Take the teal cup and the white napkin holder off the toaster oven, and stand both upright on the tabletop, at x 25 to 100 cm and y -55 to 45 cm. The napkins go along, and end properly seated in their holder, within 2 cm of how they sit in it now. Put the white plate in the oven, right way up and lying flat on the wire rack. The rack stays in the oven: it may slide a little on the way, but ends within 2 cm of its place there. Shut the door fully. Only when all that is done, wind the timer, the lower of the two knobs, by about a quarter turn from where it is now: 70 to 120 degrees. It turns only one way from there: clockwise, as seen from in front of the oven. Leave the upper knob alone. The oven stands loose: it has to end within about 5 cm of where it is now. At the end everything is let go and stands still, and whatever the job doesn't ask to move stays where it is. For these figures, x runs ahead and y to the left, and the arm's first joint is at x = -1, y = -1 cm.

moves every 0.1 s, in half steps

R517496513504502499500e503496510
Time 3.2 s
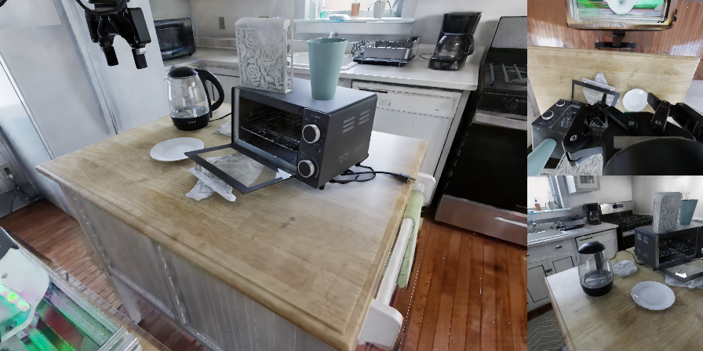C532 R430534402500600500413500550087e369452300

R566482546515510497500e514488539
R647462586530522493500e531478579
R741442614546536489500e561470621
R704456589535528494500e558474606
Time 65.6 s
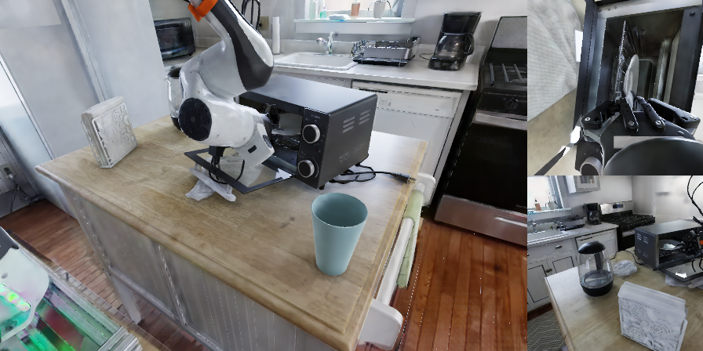C532 R511583430544543579522410537016e416462356

R461470467
R449460458
R438454439
R431452422
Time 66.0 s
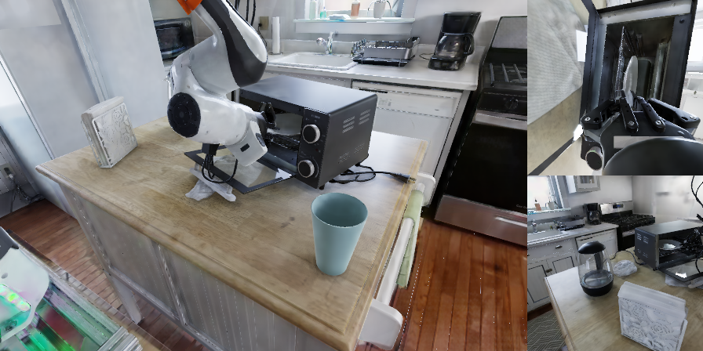C532 R507580425545544578524410537016e414459352

R440458428500494497500
R438464419500494497500
R438468414499494496500
R438474419499494496500
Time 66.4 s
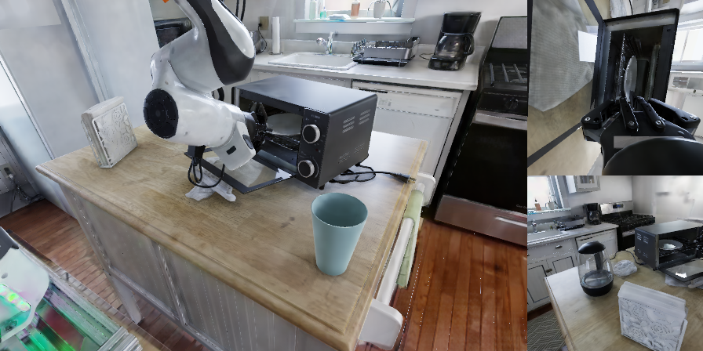C532 R503578416545545577524411538016e410455344

R436480413498494497519
R437484410499494498519
R437488407499494498517
R438490404496494498523
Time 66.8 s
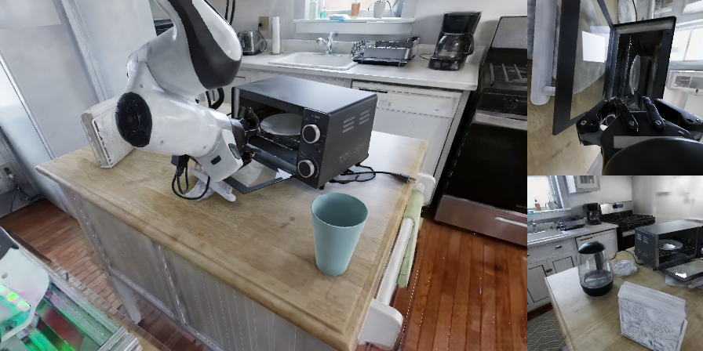C532 R497578404545547576526412540035e406452336

R436492406496494498515
R437492407496494498513
R437500410499494498515
R439508413499494498512
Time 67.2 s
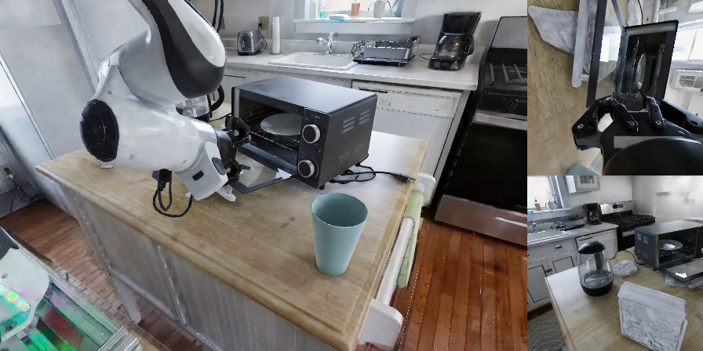C532 R492579390544550574527414543052e402450329

R441512422500494497510
R451506449502492496500
R457510465504492495500
R463512477506492495500
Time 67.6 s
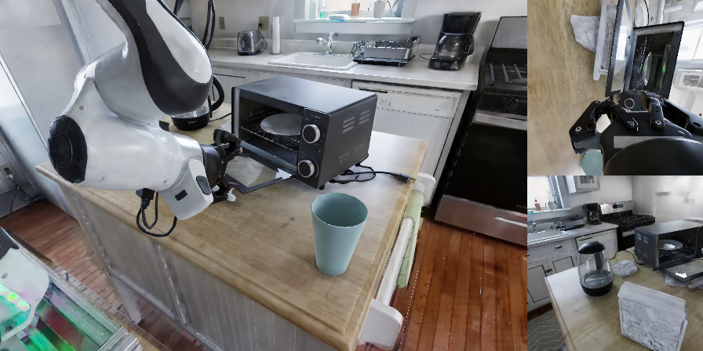C532 R487583379544553573528415545062e400449324

R466516480506492495500
R469520481506492495500
R473520483505492496500
R475520486504494495500
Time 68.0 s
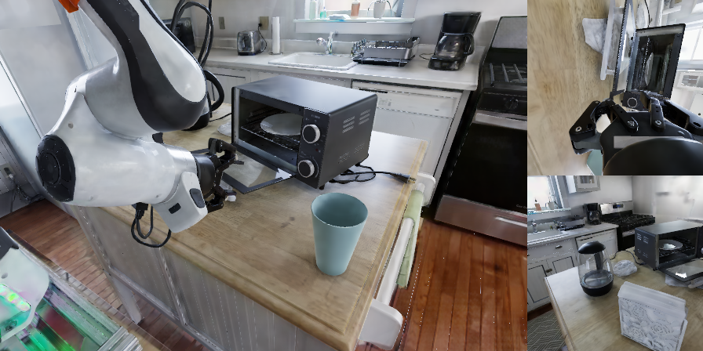C532 R485586376543552574527415544062e401449325

R476518488502494496500
R477516489504494495500
R479514491505494496500
R480512490505494496500
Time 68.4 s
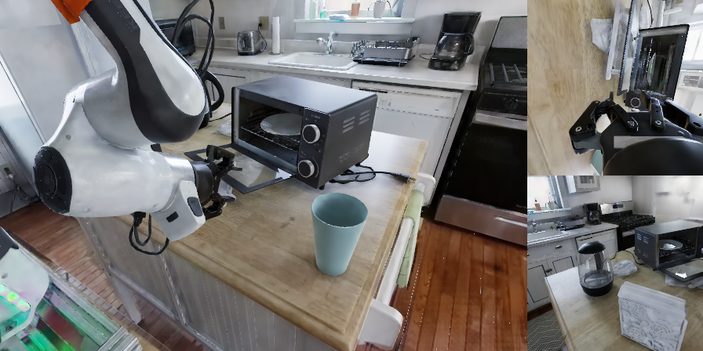C532 R484588374543552573527415544062e403450326

R481508494505494496500
R480502497504494495500
R483498500504494495500
R483496500504494495500
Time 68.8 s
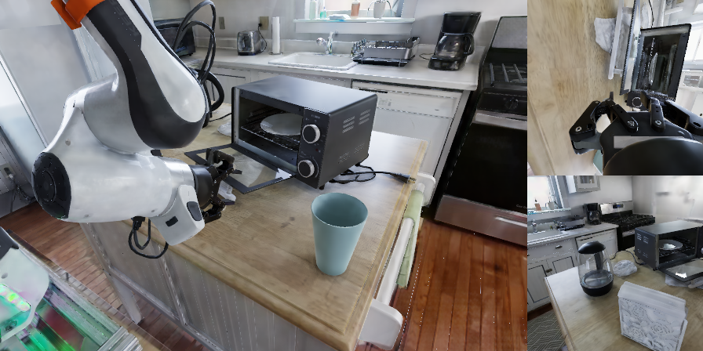C532 R484589373543552573527415545062e404450326

R483496500505494496500
R483496500505494496500
R484496502505494496500
R488498501
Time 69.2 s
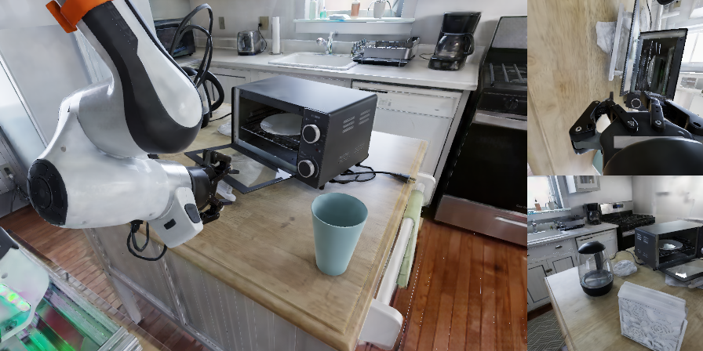C532 R483589373542551575525414544062e404450326

R494498502
hold
hold
hold
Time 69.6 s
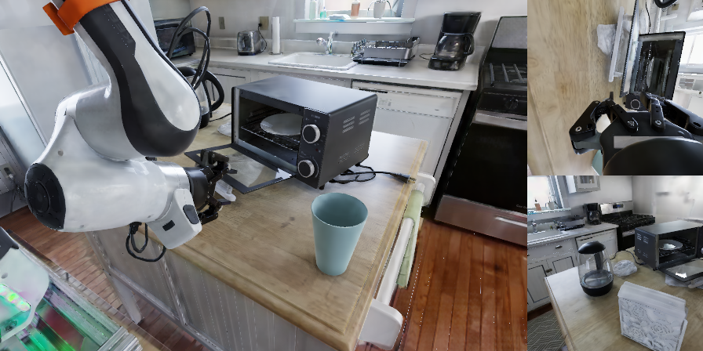C532 R482589373542550576524413543062e404450326

hold
R508510511
R515520521
R529532536
R543544548
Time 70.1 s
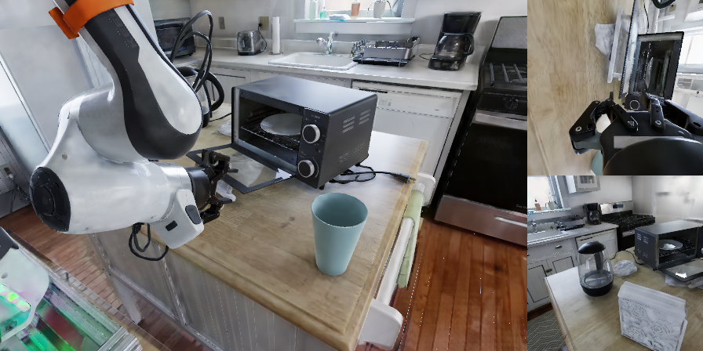C532 R482589375542548577524412542062e405451327

R557546558
R563544563494502502500
R555520552494502502500
R545494541
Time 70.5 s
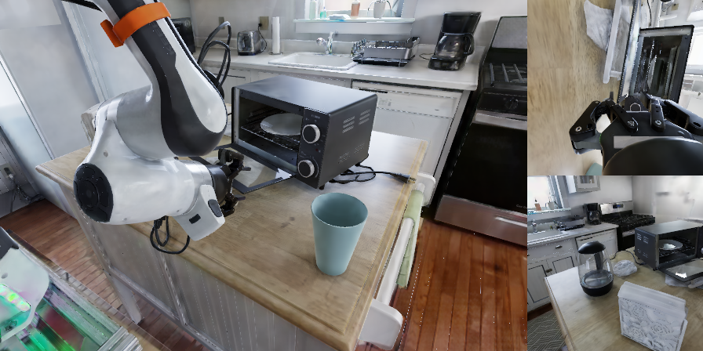C532 R489592383542548577522413543062e412454335

R533460528498504504500
R525432521498506507500
R530400530499504506500
R538368542
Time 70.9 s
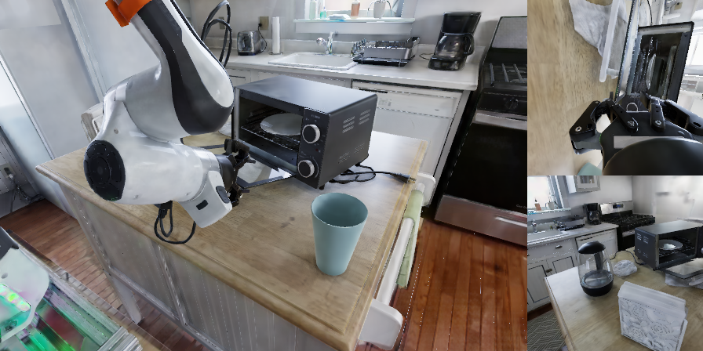C532 R492587384541551575524414546062e408452333

R552354558
R561352570504504499500
R571366580503504500500
R575382586
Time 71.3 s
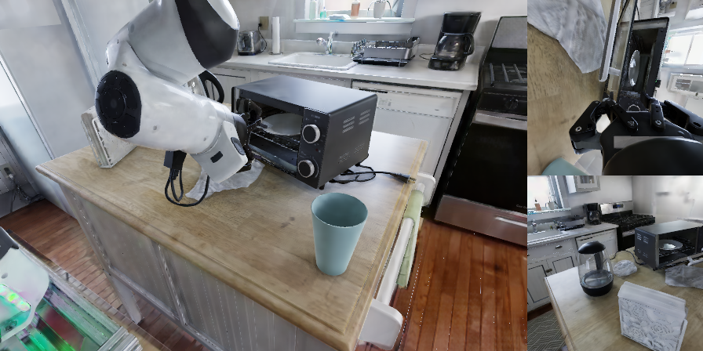C532 R500569391542550576522413545062e400449326

R578408587502504503500
R577426585501504504500
R570448575501504504500
R574466575499504506500
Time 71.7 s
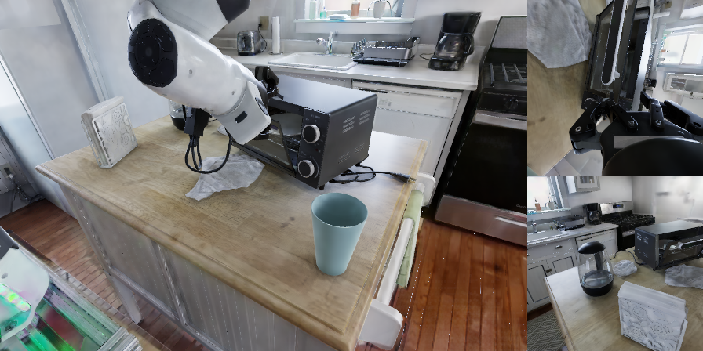C532 R509557401542548577522412543062e400449328

R579478578498504507500
R571488570498504507500
R560498562496506505500
R549504553496506505500
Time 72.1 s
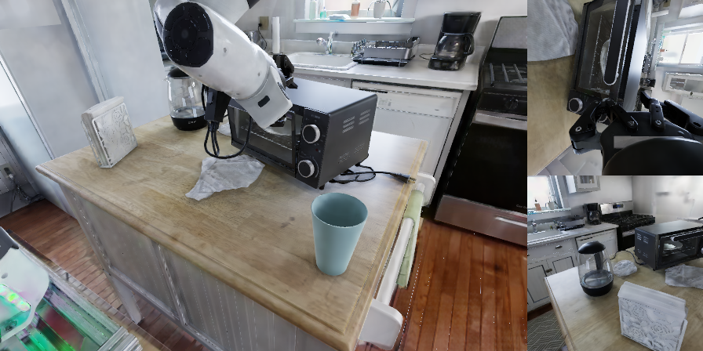C532 R517554408542548577522412543062e404451334

R539508543496506505500
R533508538498506507500
R529510536498506507500
R525510534498506507500
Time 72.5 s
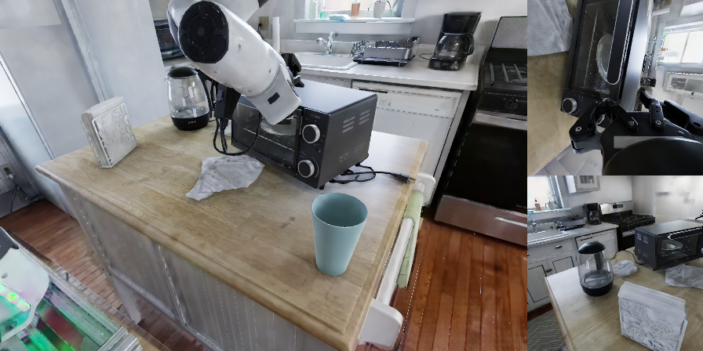C532 R521555411542548577522413543062e407452337

R522510533498506507500
R522510533499504506500
R519508533499504506500
R518508531499504506500
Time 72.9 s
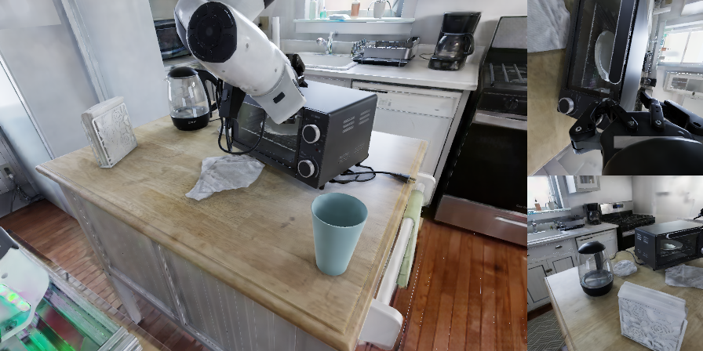C532 R523555412542549576522413544062e408453339

R513508528499504506500
R513506528499504506500
R491504509503508508500
R469504488510512510500
R466502488510512510500
R446502467515516511500
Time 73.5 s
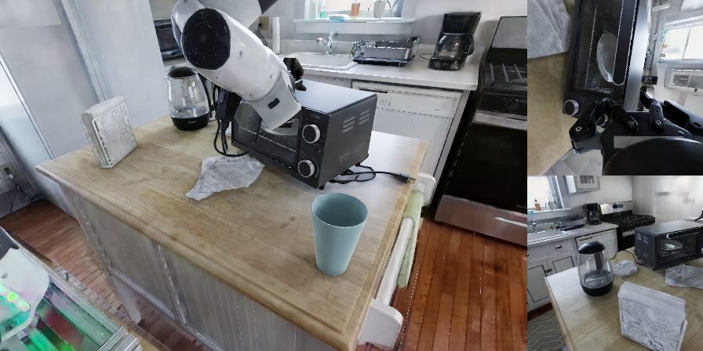C532 R521557410543549576526413541062e407453338

R434496454521518512500
R432492451521518509500
R446506450528520512500
R464522454535524514500
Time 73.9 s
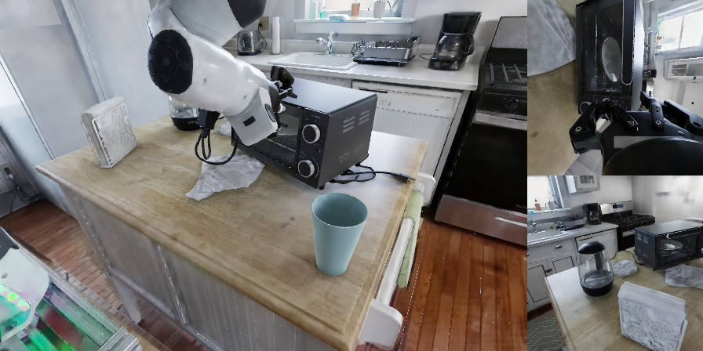C532 R515559403547544576535411529062e404451333

R482542459539528516500
R495558459540530518500
R503568460540530518500
R512576462539532519500
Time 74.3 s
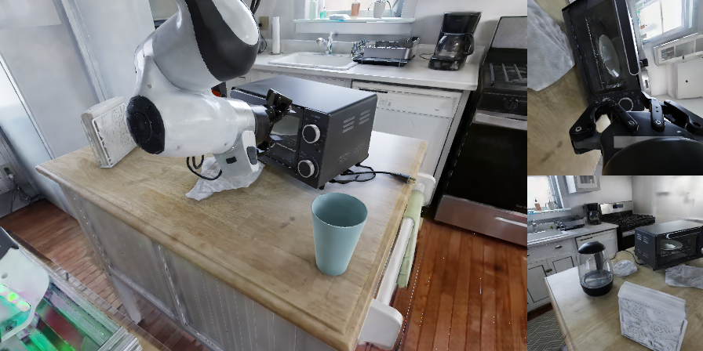C532 R513565395555532577544411505062e407452333

R514580462539532519500
R517582463540532521500
R518582470538530522500
R518578477535528521500
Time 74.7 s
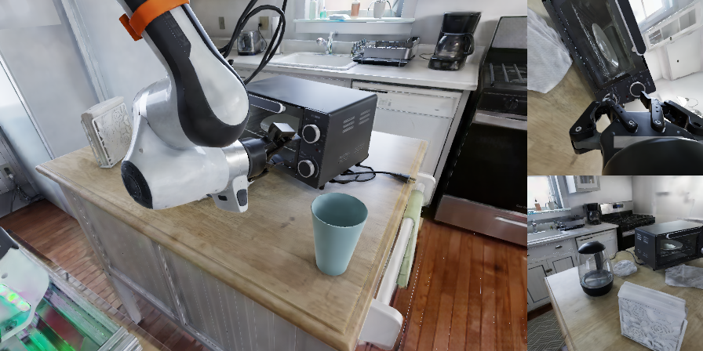C532 R515576389564523573550415483062e416456339

R515566487531524519500
R513558501527520517500
R511550509523516515500
R511542512521514515500
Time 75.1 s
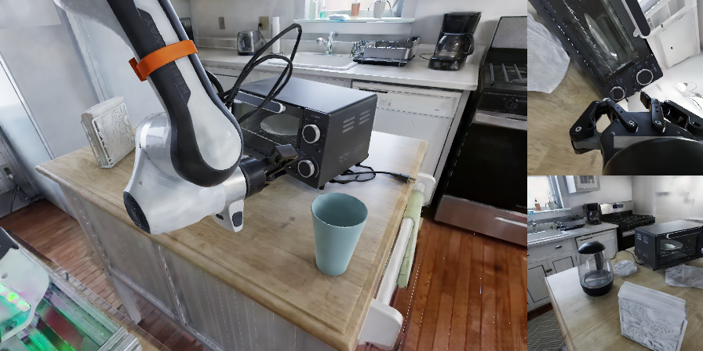C532 R516583386570518569552420469062e423461345

R512536513517512513500
R515532514515510511500
R515530514515510511500
R515530514515510511500
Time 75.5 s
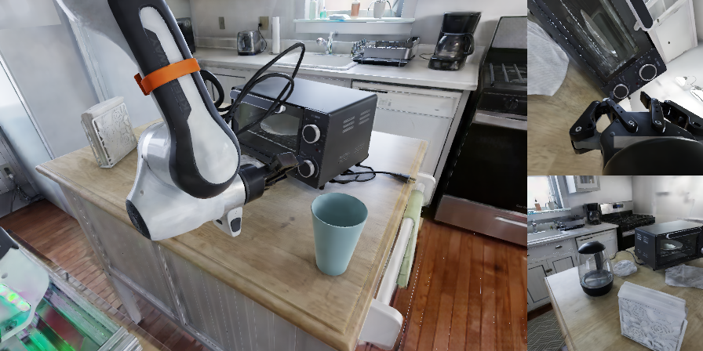C532 R517586387572517567553423463062e426464347

R515532514515510511500e532524506
R512526513511508509500e527520503
R511520512510506507500
R510514510508504507500
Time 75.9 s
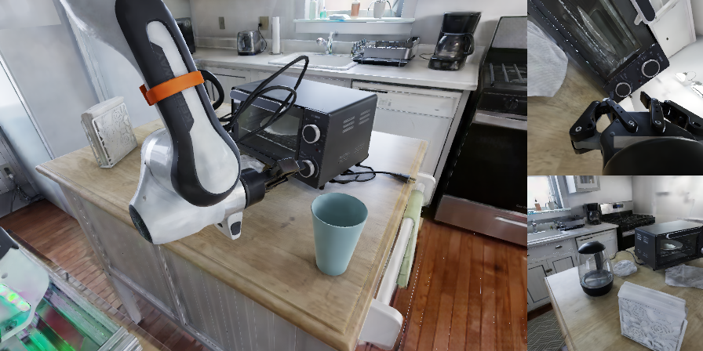C532 R518588387573516566553425460062e428466347

R508512511508504507500
R505510514506502505500
R505510514506502505500
R504510512506502505500
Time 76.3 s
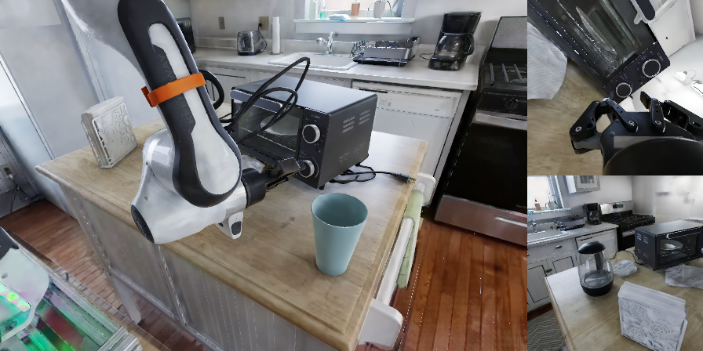C532 R518589387573516566553426458062e429466347

R505510506504502505500
R504506502
hold
hold
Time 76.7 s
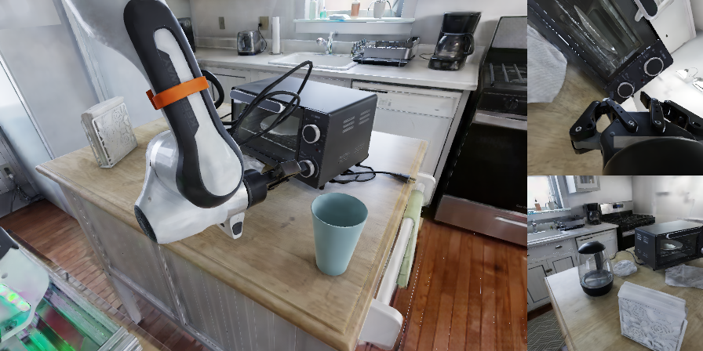C532 R519590388573516566554428457062e430467348

hold
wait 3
R509500509
R520502517
R530506525
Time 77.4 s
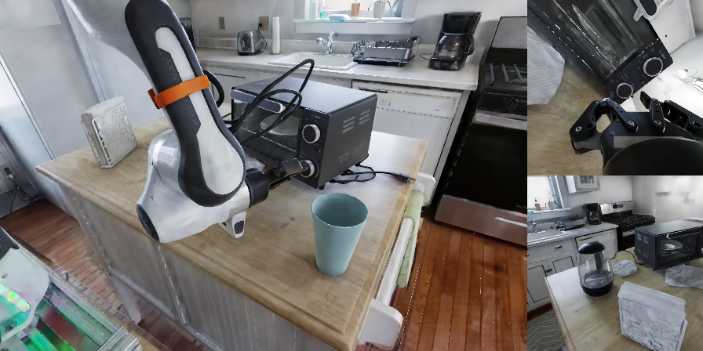C532 R520589389574515566554428456062e430467348

R538510532
R538514532
R536518533e524522505
R525518524e520516500
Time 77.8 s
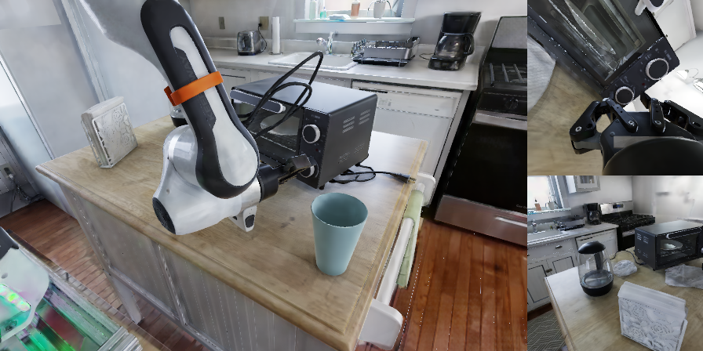C532 R525589393574515566554428456062e431469349

R517514513
R511512502
R506510498
R502508499497500500460
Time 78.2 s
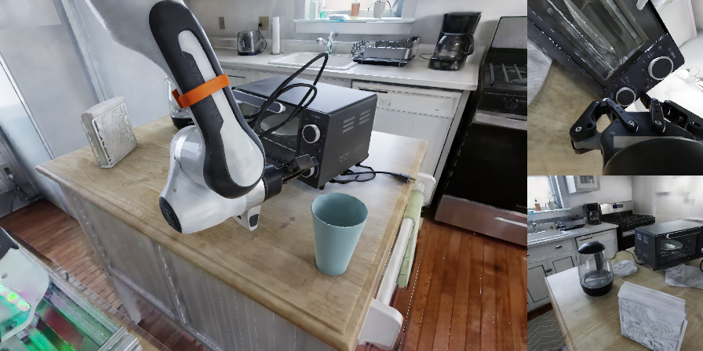C532 R527590394574515566554429456061e433470348

R501508502497500500460
R501506502497500500460
R501504502497500500460
R503500498499500498460
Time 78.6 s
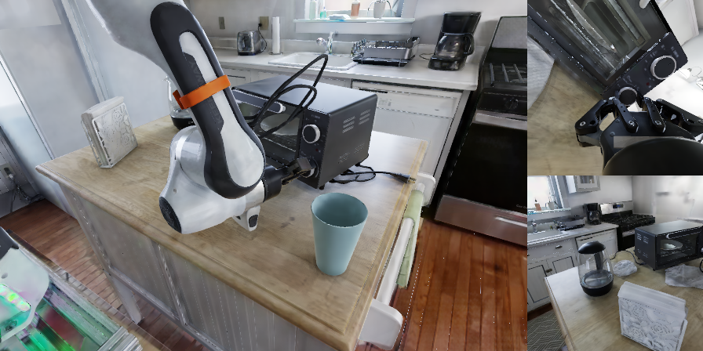C532 R526591395573516566555429456041e433470349

R503500498499500498460
R503500498499500498460
R503500498
R503500498
R503500498
R503500498
R503500498519504516490
R503500498536508533490
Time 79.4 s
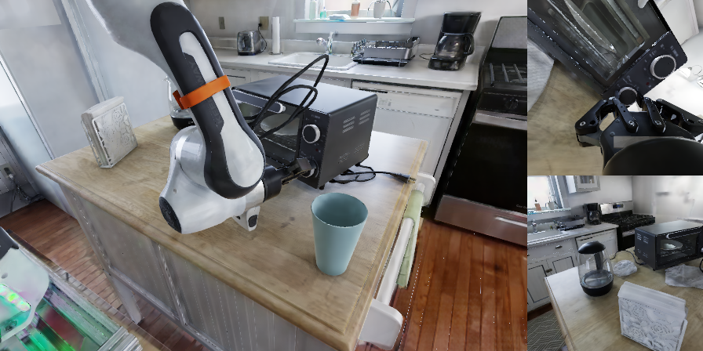C532 R526591395573516566557433453041e433470348

R503500498569516561490
R503500498592520582490
R503500498607522595490
R502500499611522602490e517498448
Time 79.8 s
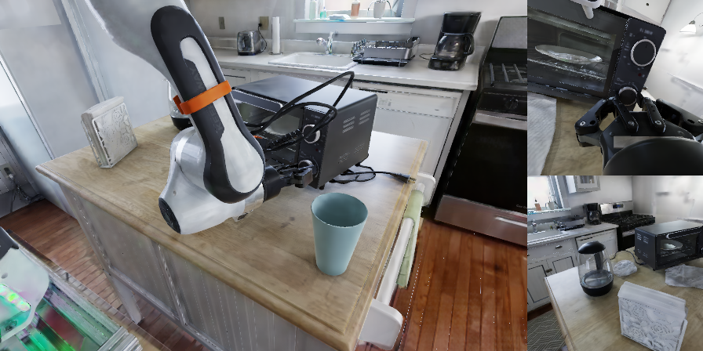C532 R526591395574515565567484428041e435470344

R502500499615522604490e517498445
R502500499615522604490
R502500499602520592490
R500500500588516580490
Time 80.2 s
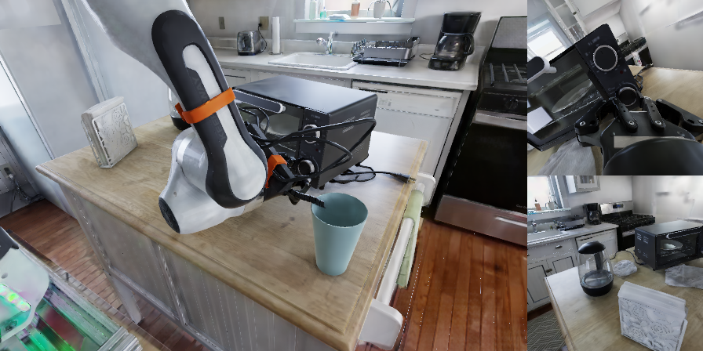C532 R527591394574515565549555432041e437470338

R500500500556510553490
R501500502532504531490
R501500502516500515521
R501500502509498509521
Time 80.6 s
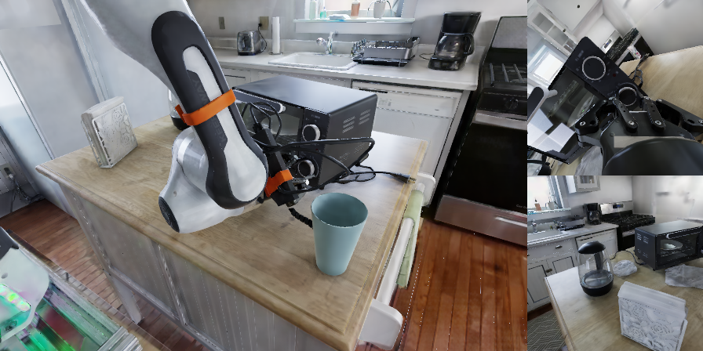C532 R527591394574515565536573442044e438470336

R501500502505498506521
R498500501504498505515
R495500504502498503506
R494500502
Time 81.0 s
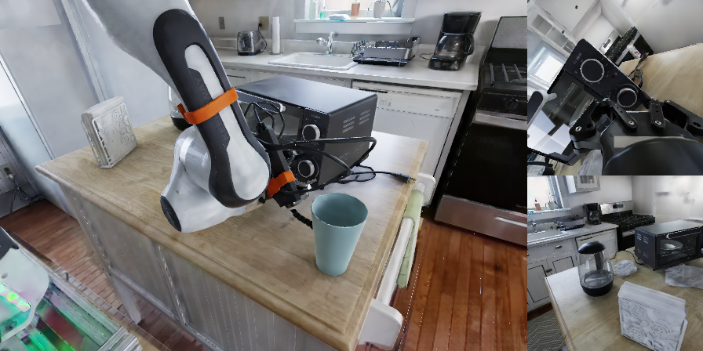C532 R527591394574516565534575443062e438470336

R496500501
R496500501
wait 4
R487496489
R477492479
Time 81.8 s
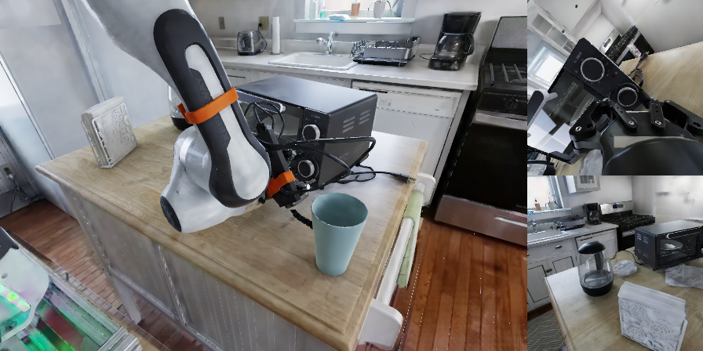C532 R527592395574516566534575443062e437470335

R464482467e478476474
R453468455e464464467
R441432446500500497517
R433402442501500494517
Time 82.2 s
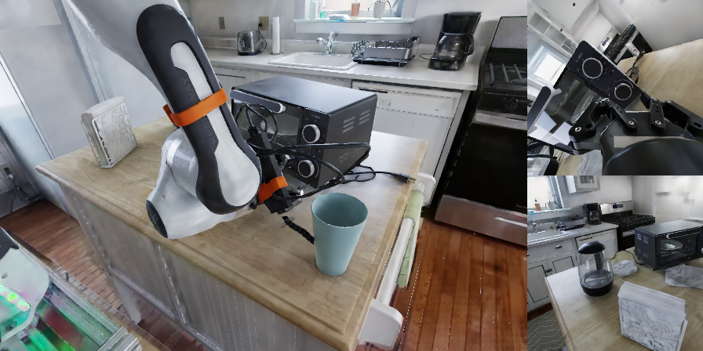C532 R522591389573518566533575443069e434467332

R432390448501500494524
R435390456504500495514
R449418471503500498507
R464448482
